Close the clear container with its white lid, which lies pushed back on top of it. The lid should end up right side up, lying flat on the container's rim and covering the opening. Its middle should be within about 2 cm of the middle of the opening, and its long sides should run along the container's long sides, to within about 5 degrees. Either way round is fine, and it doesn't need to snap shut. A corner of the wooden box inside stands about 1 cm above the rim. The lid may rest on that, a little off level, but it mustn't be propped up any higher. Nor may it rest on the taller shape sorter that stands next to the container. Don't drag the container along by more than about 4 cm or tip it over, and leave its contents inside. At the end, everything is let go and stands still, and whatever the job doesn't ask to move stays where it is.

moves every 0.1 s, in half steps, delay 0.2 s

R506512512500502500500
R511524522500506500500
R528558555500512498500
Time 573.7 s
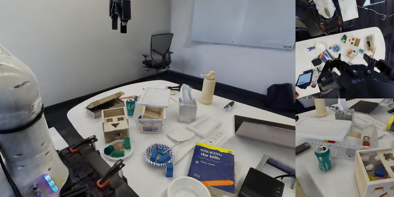C526 R475516422489599502452493588088e407451327

R541588584500518498500
R550616604498524498500
R556632614496528500500
R560638616496530500500
R564636618496530500500
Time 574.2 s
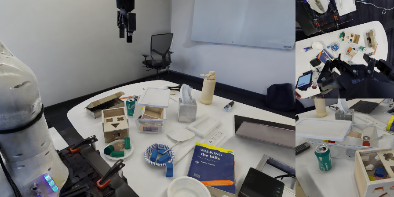C526 R481527433491599504460493591088e414449336

R568632618496528498500
R570630621498528498500
R570632621498528496493
R568634620498530496493
R566636618498530498488
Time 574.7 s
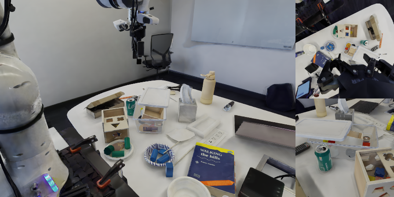C526 R491554453492600504476494597087e432451356

R562640620498530498493
R560644618498528498488
R560648614498528496493
R560654608496528496490
R558656604496530496495
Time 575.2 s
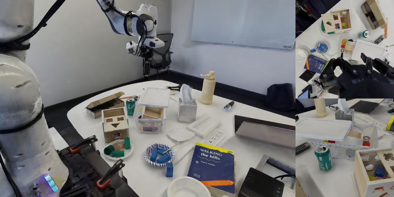C526 R500580473493600505494495600069e450463376

R555656592498528496495
R551656584498528494500
R542636564498522494500
R534618549498516494500
R527582535500510494500
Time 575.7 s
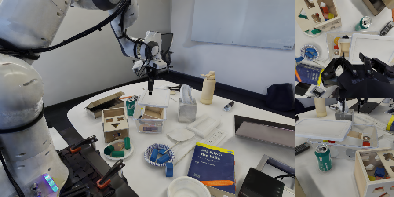C526 R507606486494600504509496600061e461481393

R523554523500506494500
R519526515500504494500
R516508511
R512498506
R510496504
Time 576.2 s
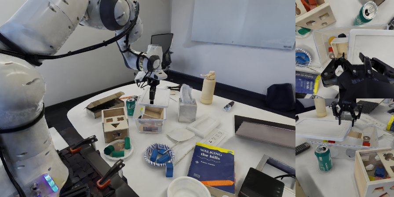C526 R510624492495600504515497599061e464495401

R508498502
R508498500
R506500500
R504500500
hold
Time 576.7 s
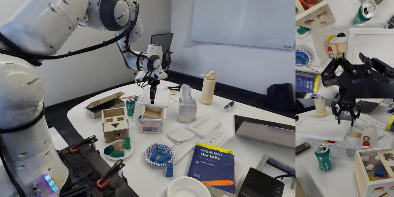C526 R511624492496600504516496599061e464496401

hold
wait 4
R500506500
R498512498
R498516496500502498500
R498520494
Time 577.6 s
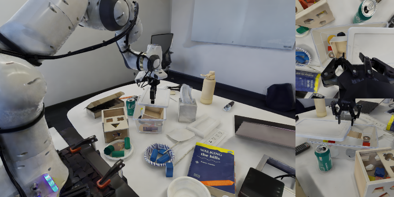C526 R511623493497600504516497599061e464496401

R498520494
R496520492498502498500
R496520492
R496520494
R496516496
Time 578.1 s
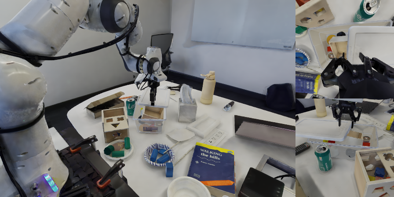C526 R511627492498600504517496598061e464497402

R498518496
R500518498
R500516498
R500514500
R500516498
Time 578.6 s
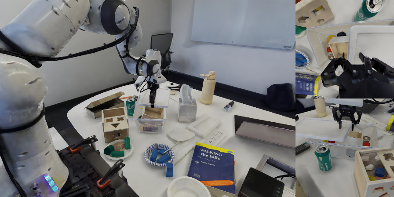C526 R511630492499600504517497598061e464499403

R500520498
R500522498
R500524498
R500500500
hold
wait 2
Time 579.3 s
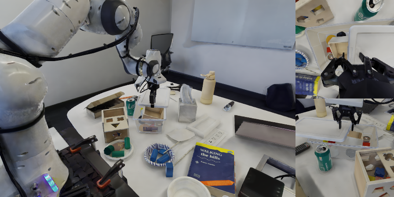C526 R511630492499600504517496598061e464499403

R498502498
R498502498
R498502498500500500460
R498500498500500500460
R498500496500500500460
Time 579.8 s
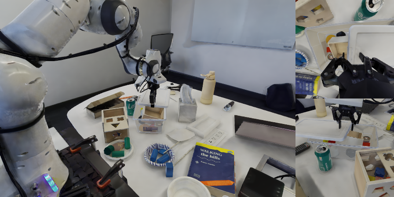C526 R511630492499600504517496598059e464499403

R496502492498500502460
R496504490498500502463
R494504490498500502473
R494504488498500502474
R494504488498500502474
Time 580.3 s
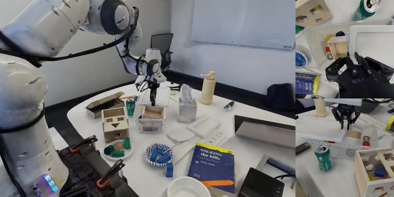C526 R512629493500600505517495598027e464499403

R494494490498500502474
R494486490
R494470490502500502490
R494456490
R493448480
R491442468504498502490
R486446437502496502490
R481454411502494502490
R476462379504490502490
